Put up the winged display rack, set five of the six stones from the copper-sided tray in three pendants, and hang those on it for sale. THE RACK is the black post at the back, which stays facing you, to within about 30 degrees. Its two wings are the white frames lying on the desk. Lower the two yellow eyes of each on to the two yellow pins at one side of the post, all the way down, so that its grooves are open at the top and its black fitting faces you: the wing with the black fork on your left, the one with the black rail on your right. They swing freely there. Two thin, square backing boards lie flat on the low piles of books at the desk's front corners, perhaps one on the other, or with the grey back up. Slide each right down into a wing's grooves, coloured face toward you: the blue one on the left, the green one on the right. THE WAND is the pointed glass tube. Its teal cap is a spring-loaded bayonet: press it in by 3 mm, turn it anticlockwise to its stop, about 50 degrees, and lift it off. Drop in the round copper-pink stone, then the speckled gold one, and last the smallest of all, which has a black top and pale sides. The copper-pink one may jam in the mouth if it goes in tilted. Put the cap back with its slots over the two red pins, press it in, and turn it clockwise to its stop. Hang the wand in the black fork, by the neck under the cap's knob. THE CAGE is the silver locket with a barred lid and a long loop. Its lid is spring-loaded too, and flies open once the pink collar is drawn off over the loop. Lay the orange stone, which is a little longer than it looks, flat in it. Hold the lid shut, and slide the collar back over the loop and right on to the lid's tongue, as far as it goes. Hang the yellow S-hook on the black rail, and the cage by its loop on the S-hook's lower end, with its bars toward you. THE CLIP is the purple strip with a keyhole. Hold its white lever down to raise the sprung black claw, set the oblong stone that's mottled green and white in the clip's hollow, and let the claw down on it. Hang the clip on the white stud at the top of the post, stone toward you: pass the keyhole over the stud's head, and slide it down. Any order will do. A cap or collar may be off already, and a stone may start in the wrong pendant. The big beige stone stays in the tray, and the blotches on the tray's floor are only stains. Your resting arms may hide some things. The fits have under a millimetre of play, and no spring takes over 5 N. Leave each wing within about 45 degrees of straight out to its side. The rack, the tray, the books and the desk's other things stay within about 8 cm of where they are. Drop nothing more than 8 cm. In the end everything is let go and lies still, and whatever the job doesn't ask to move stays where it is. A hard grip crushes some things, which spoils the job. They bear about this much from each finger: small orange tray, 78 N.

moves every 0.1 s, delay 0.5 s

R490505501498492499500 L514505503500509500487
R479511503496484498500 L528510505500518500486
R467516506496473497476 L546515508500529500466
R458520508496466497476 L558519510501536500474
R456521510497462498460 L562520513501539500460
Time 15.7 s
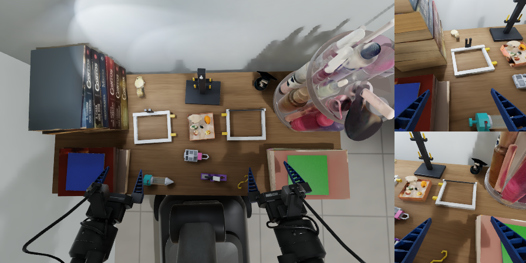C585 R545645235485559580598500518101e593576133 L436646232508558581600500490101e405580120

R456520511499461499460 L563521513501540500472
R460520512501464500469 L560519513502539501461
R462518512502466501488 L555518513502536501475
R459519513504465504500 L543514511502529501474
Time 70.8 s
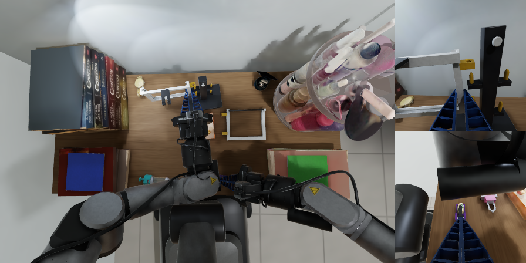C585 R508663221415553505506500600000e604582182 L487644294488506599599508512011e446598209

L501504498
L501502498
L501502499
L501502499
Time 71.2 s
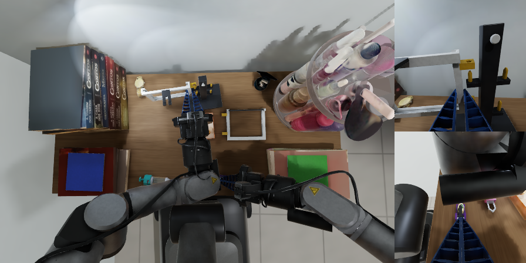C585 R508663221415553505506500600000e604582182 L487646294488505599599507511011e448599208

L501502498
hold
hold
hold
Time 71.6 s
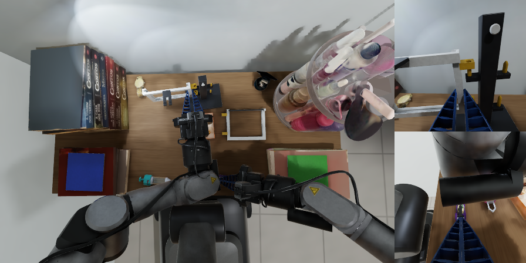C585 R508663221415553505506500600000e604582182 L487647294488506599599508511011e448600206

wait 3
L500503500500502500491
L500506500500504500491
L500509501500504500491
L500509501
L500504500
hold
hold
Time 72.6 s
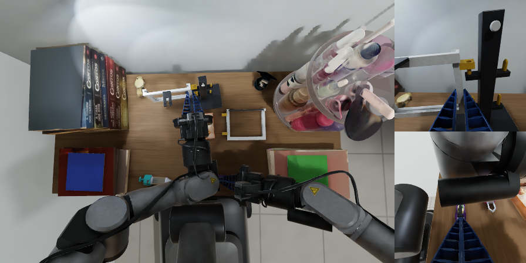C585 R508663221415553505506500600000e604582182 L487648293490506599599507510011e448600206

hold
hold
hold
L500501500500501500514
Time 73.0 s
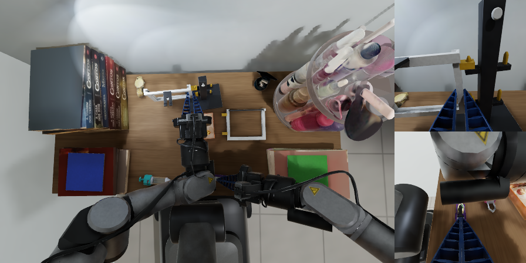C585 R508663221415553505506500600000e604582182 L487650293492505600599507507011e448601205

L500501500500501500513
L500501500500500500510
hold
L501498500
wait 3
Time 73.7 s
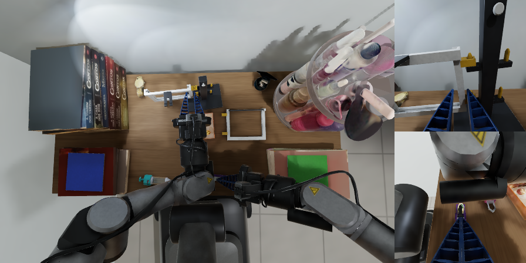C585 R508663221415553505506500600000e604582182 L487651293493506600600507507021e448601205

hold
L500497493
L501495486
L498494475
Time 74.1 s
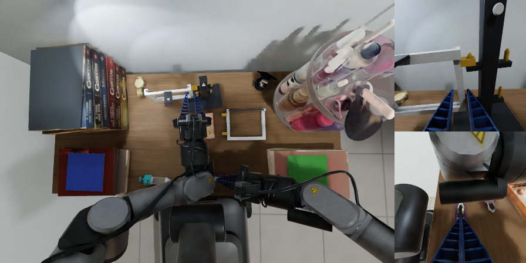C585 R508663221415553505506500600000e604582182 L487651293493506600600507507021e448601205

L495493468
R502495507496506497500 L482497464
R504489515492512493500 L470500463
R503487515492511492514 L471502472e467507483
R502488513494509493506 L482502481e478507483
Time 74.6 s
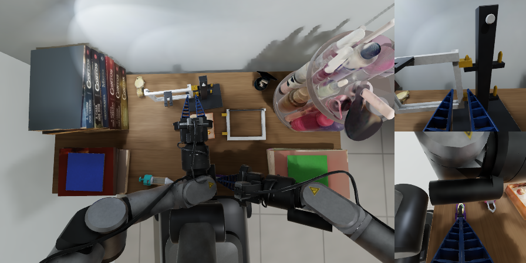C585 R508663221415553505506500600000e604581183 L488649289493505600600507507022e445601205

R502491512495508493500 L488502488
R503492512495508493500 L490501492
R504492512495506493500 L493500494
R506493513495507493505e482465543 L493501494e492504489
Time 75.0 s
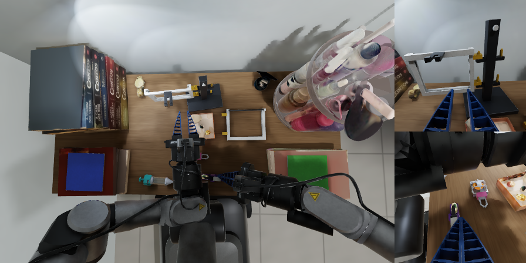C585 R510661225420559511519508598001e606575189 L481647276493505600600507507022e434603202

R504493514496507494507 L494501495e493504488
R501494511495508495506 L493503495
R501495512495508494508 L496502498
R501496513493509494506 L498501499
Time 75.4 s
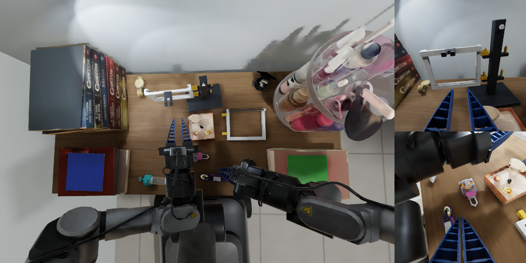C585 R510658229427567515534515593003e604561207 L477647271493505600600506507022e428605197

R501496517491512492512
R502496521490515490510 Le498503492
R503497527486521487512 Le498503491
R504497533484525485508 L497502499
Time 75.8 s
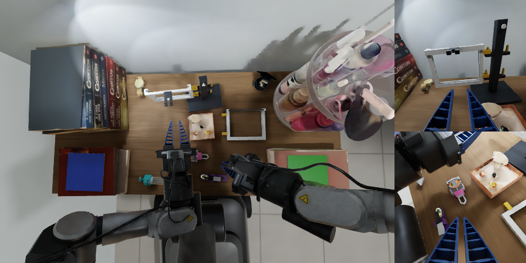C585 R512656235436575519547518586009e598551220 L475647269493505600600507507022e426606194

R506500539483527482500
R506502542481529481500
R507511545479532479500e443505527
R506518548477536478500e439528522
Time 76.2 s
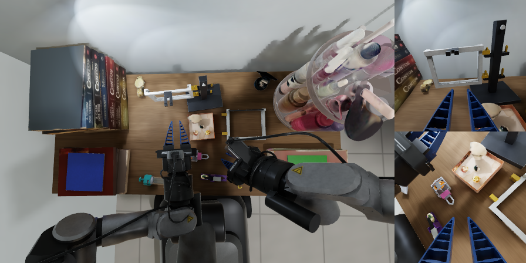C585 R514656241451585518567523571024e592546226 L475647269493505600600507506022e426606193

R500518539480532482500e446541515
R495518527483525488500e453545507
R494512511492512496500 Le500502494
R498505502498504499500 Le500502494
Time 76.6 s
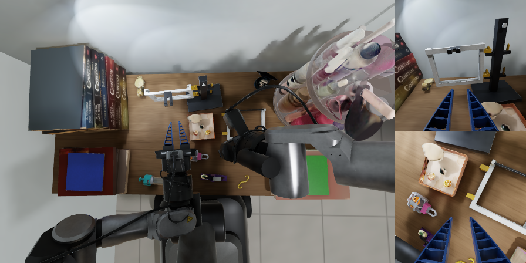C585 R518658254477597510590517539029e576542236 L475647269493506600600507507022e426606193

hold
hold
hold
hold
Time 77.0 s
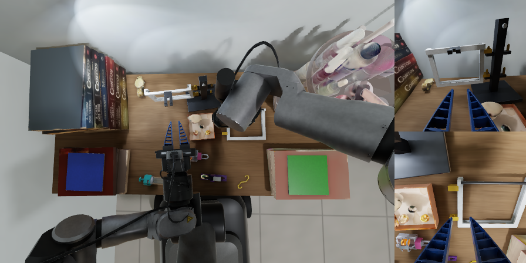C585 R520664267500600492600500503029e558552240 L475647269493505600600507507022e425606192

R499510498
R500519497
R501523495
R502523496e501526493
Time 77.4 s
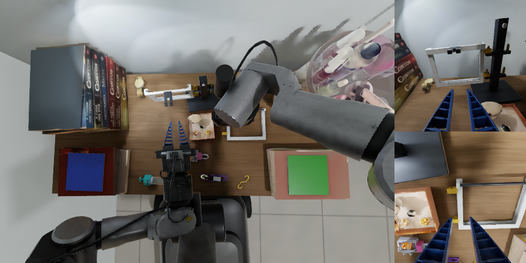C585 R520664267501600491600499501029e557555240 L475647269493506600600507507022e425607191

R501516497e504522493
R498509496
R499503499500500501470
R500501501501500500470
R501500500500500500484
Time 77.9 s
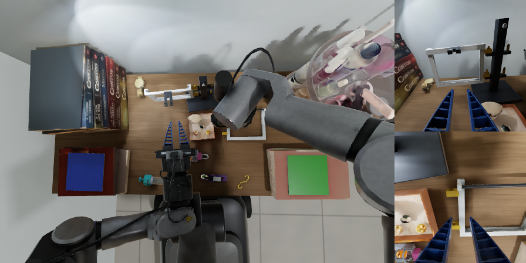C585 R519671267501600491600499501029e555559239 L475647269493506600600507507022e425607191

R501500500500499500491
R501500500500500500491
R501500501500500500490
hold
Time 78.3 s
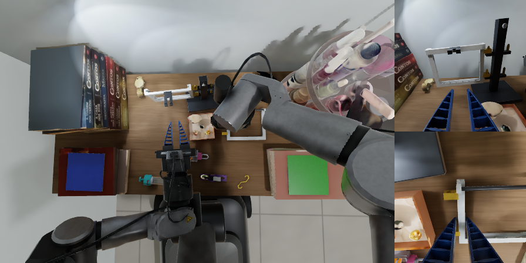C585 R519674266500600490600500500014e556564238 L475647269493506600600507507022e425607191

hold
hold
hold
R500493500 L487499495498506501500
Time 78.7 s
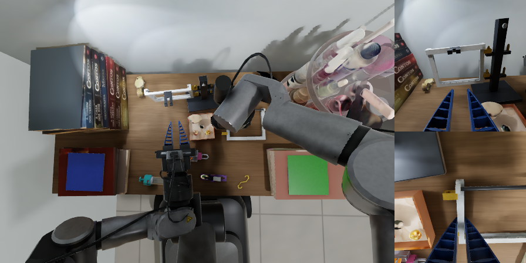C585 R519674266500600491600500501010e556564238 L475647269493506600600507507022e425607191

R500485500 L474498489496512501500
R499475502502500500491 L456496480492517502500
R499469503504500500491 L449493473489520502500
R498472507512499499491 L445491469486518503500
R497477510520500499491e522482498 L450489468485515503500
R494483509524499499490e520492496 L456487469485512502500e450430480
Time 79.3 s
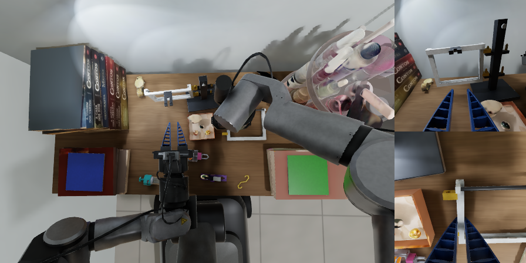C585 R520673265500600490600500501011e557563238 L472647267499508600600507501022e417603191

R492487509526499500491 L459488470485510503500e462431476
R491489507527499499491 L464489474486507502500
R493489508528499498490 L470490477488505502500
R490490508530499499490e499536492 L480492484492503502500
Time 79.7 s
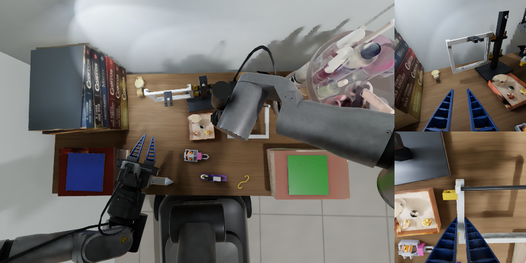C585 R519662268501600503600499499011e563554239 L452645256524525594596507474022e387582188

R490491507531499499490e496549487 L486494489494502501500
R490493504530501500491 L494497495
R491492506531501499491 L497499499
R492492508531500498491e481550477
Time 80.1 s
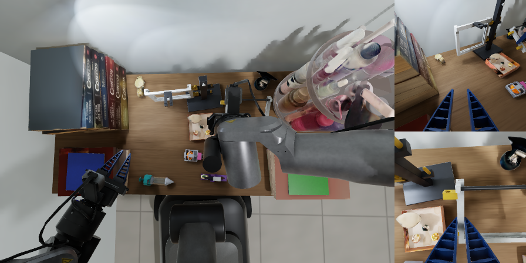C585 R516655275502590543600499497011e567555238 L437640243535544582592502460022e373557181

R492492509530500498490e483551471
R497496509525502499491 Le499502495
R496496512522502499491 Le499502495
R498496517515501499490e488522481
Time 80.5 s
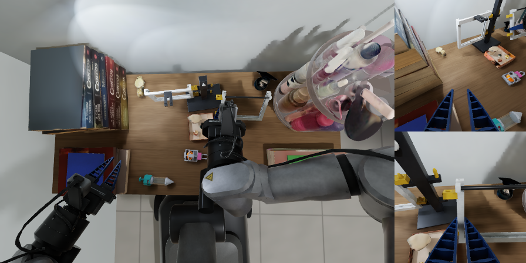C585 R512649280502560580600501497011e563570234 L433638240537550578590500457022e371546178

R499498518509500499490e497517484
R505501520504502500491
R502501520
R500499513
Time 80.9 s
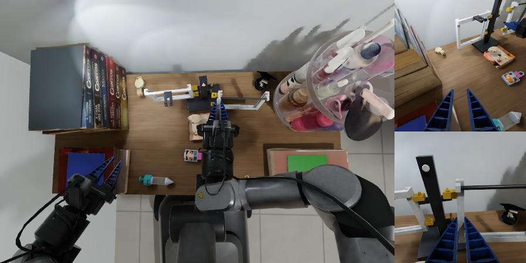C585 R509644286503522598600501496011e556587225 L433638240537551578590499457022e371547177

R500498505e504503497
Re504504496
R502501500
hold
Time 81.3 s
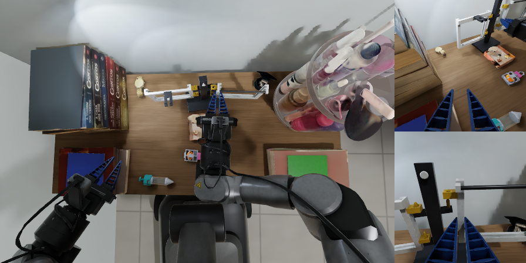C585 R508644293504510599600501496011e553592220 L433638240537551578590499457022e371547177

hold
hold
hold
R499500500
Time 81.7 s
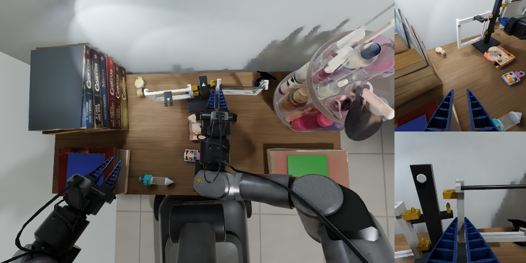C585 R508643295504510599600502496011e552593220 L433638240537550578590499457022e371547177

R498500501
R497500501
R497500501500500499490
R498500500e501505495
Re502505495
R501502499
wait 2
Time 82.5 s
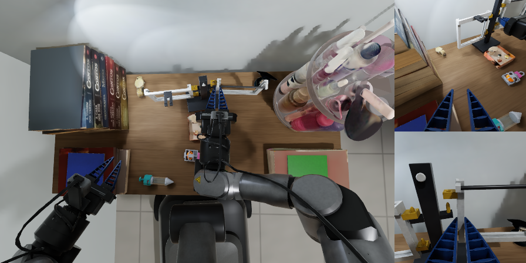C585 R508644296504510599600501495011e552593219 L433638240537551578590499457022e371547177

hold
hold
hold
hold
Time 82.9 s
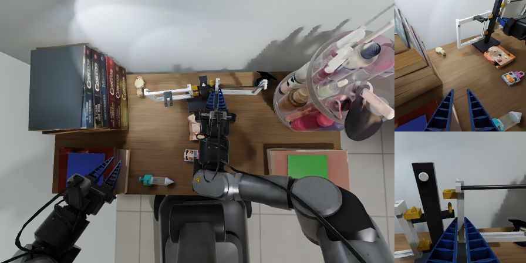C585 R508644296504510599600500495011e552594218 L433638240537551578590499457022e371547177

hold
R500501500
R500502500
R500503500
R499503500
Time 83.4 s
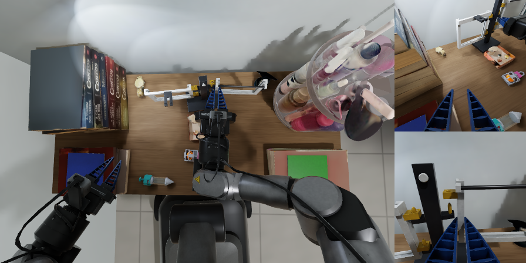C585 R508644296505509599600500495011e552594218 L433638240537551578590499457022e371547177

R499504500
R499504499
R500505499
R499507499
R500508499
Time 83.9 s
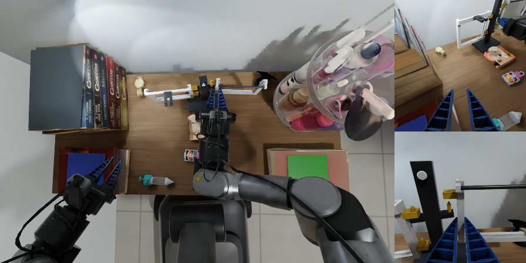C585 R508644296505509599600500495011e552594218 L433638240537551578590499457022e371547177

R500510499e498506492
R500509499e497506492
R501511499
R500510499
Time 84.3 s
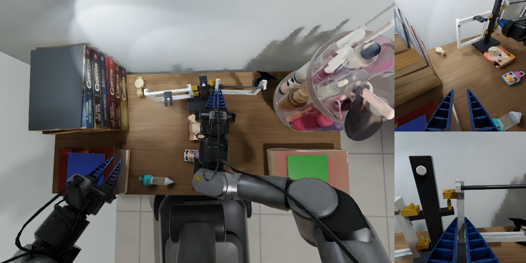C585 R508646296505509599600501495011e551595217 L433638240537551578590499457022e371547177

R500506499
R500503499
R500502499
R500502499
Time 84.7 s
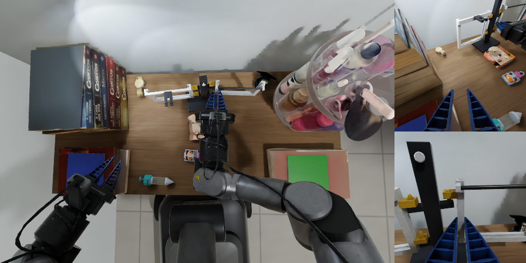C585 R508649296505509599600500495011e550597215 L433638240537551578590499457022e371547177

R500502499
R500502499
R500502499
R500502499
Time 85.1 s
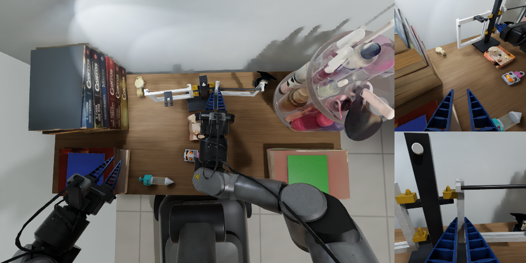C585 R508650296505509600600500495011e548597214 L433638240537551578590499457022e371547177

R500502499
R500502499
R500502499
R500502499
R500502499
R500502499499500500514
R500502499499500500512
R500501499500500500510
R499498501
R499498500
R498498500
R499498501
R499499501
hold
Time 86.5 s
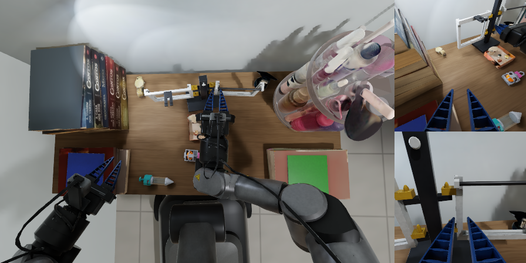C585 R508651296505510599600500495021e549597214 L433638240537551578590499457022e371547177

R498497490 L488506496498501504500
R498494480 L476512492496502507500
R499495477 L463521492490506513518
R501496479 L458527492484509517518
R501498486 L461521499483510515522
R502501493e507505493 L469515503484510512513
R504501498e506504493 L476510506487509509514
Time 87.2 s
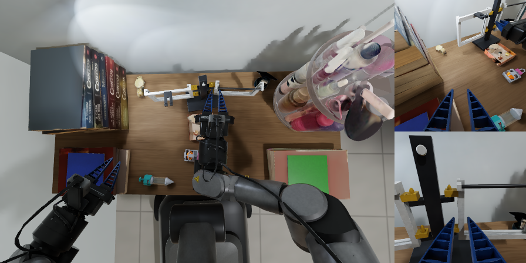C585 R507650293504509599600501495021e549598214 L430640238537553576590501456022e371545176

R505503499 L482507505489507506508
R504501500 L483504506491508502506
R503501500 L485500509492510497500
R503501500 L483499510493511494500
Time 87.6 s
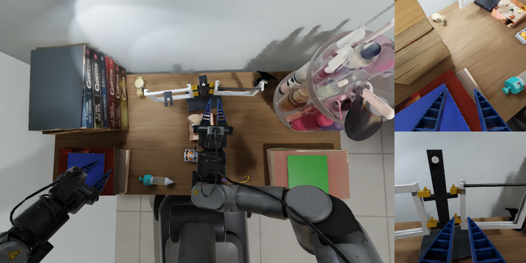C585 R506648286504509600600501496022e552598213 L415650234532576556582507443048e371537177

R502501500 L483499510494511491500
L487497511499509489500
Re503503495 L491495511503506488500
Re503503495 L496498504501503492500
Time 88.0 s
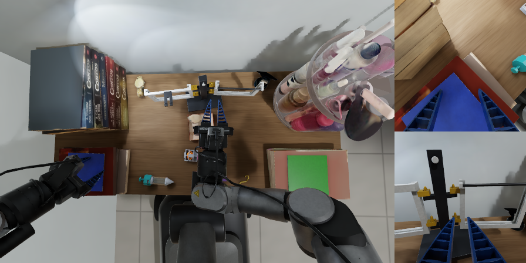C585 R506648286504509599600501496022e553599211 L408653235534586538573501431060e372534180

L498501502
hold
hold
hold
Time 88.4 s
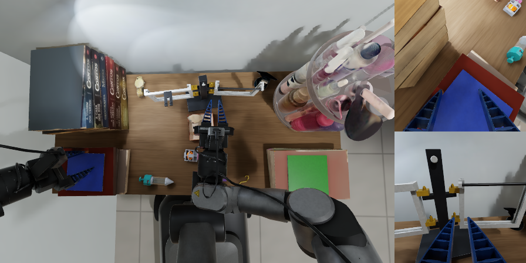C585 R506648286504509599600500496022e553599211 L402652238551582527560489421060e371540181

L500507501
L499515501501499500500
L499514500
L499510500
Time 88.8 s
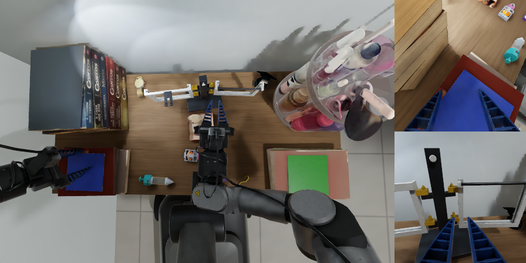C585 R507648286505510599600501495022e553600210 L401651239555579527558487420060e371544182

L499504495
L500501488
L499500484
L498501484
L498501483
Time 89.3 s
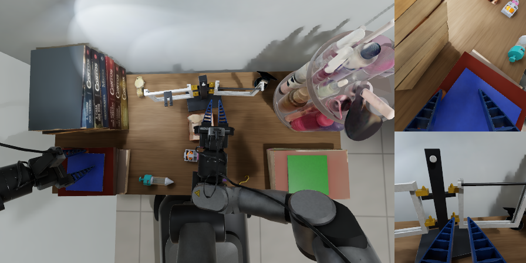C585 R507648286505510599600501495022e553600210 L401656239555579528558488420060e372546182

L498501483
L498501483
L498501483
L498501482
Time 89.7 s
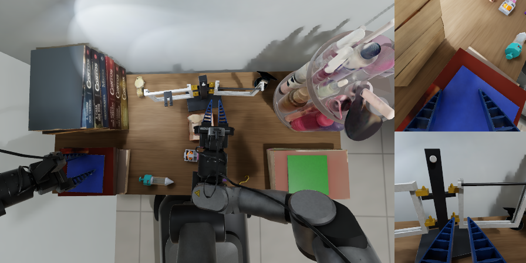C585 R507648286505510599600501495022e553600210 L401656235555579528558488420060e371546181

L498501482
L498501489
L498501496
L498494500
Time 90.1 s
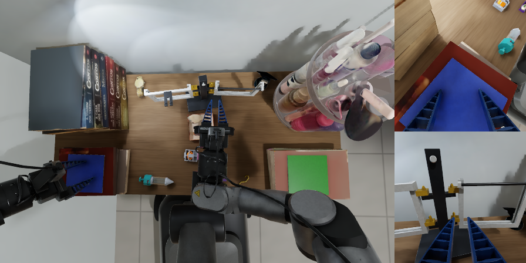C585 R507648286505510599600501495022e553600210 L401656229555579528558488420060e371544178

L498487500
L499480488499493494500
L501476475500486487500
L499481456498477479500
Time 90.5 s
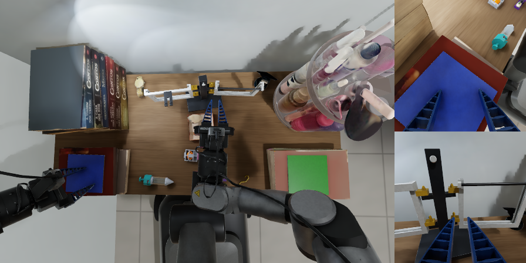C585 R507648286505510599600501495022e553600210 L401656224555579528558488420060e370542175

L499485447498471473500
L496495451497471474487
L497500460497473476487
L499502469498473475479
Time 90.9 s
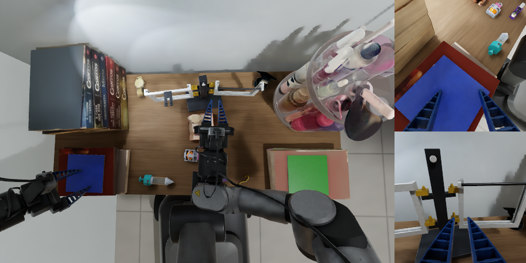C585 R507648286505510599600501495022e553600210 L401650222558575532563484424060e370538173

L499504470498472473486
L498506474499472474487
L498507477499472475493e520543458
L498509481499473474500e527539450
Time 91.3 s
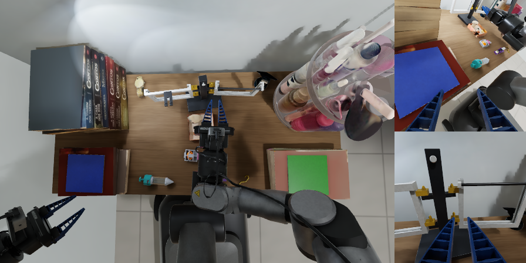C585 R507648286505510599600501495022e553600210 L401643205565551556576458451052e370543164

L496509484499472474500
L495511489500472475500
L495513492500472476500
L494520501500470475500
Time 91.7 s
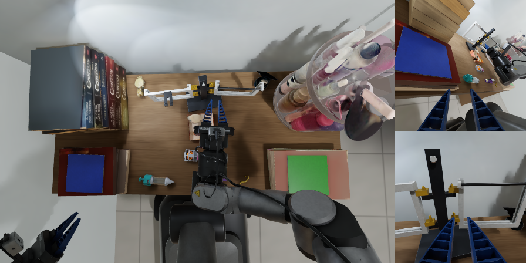C585 R507648286505510599600501495022e553600210 L401644195553528580568429481031e375561152

L495525508500470473500
L498521510500477479500
L498516509500485486500e525512489
L498508505500493493500e516506491
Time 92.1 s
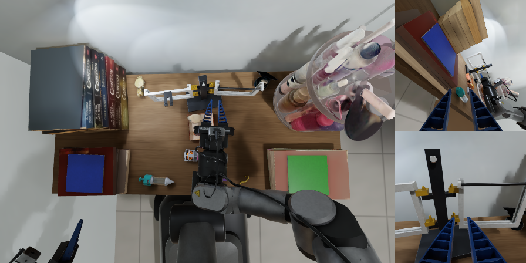C585 R507648286505510599600501495022e553600210 L400648190525513596538407503029e389576134

L498502500500497499500
hold
hold
hold
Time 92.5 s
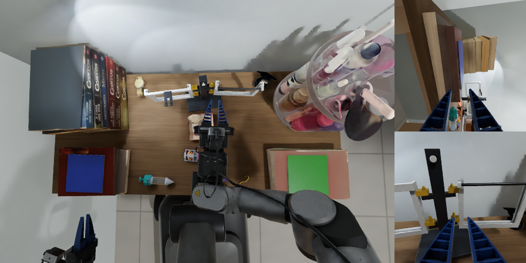C585 R507648286505510599600501495022e553600210 L398656192493510599503401510029e401586128

L498501509
L497500518
L497499522
L497499522500500501500e500499499
L498499515e503499497
L498498506
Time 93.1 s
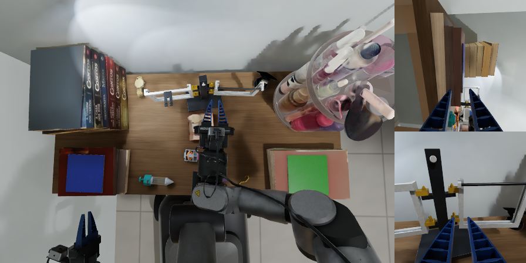C585 R507648286505510599600501495022e553600210 L397658193489510599498401510029e405587126

L500501501500499500472
L501501501500500500472
L501501501500500499485
hold
